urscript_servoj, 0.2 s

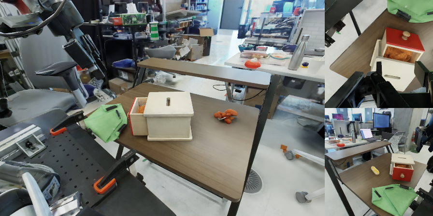R joints -39 -15 53 -162 -27 165 74, 414 63 237, 29 -24 -93, 56 83 -4, 53. Camera 240 -351 378, 59 61 -53, 70 -71 -4
servoj([-0.6730, -0.2671, 0.9263, -2.8330, -0.4740, 2.8787, 1.2907])
rq_move(101)

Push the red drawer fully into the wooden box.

servoj([-1.1457, 0.0357, 1.3490, -2.6741, -1.0476, 2.7530, 1.8548])
